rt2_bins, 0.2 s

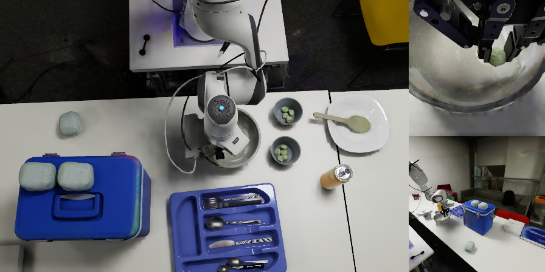R 485 40 82, 1 0 -100, 100 6 1, 24. Camera 789 0 1248, -28 0 -96, 1 100 -1

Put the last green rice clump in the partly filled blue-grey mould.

0 129 128 132 128 128 128 184
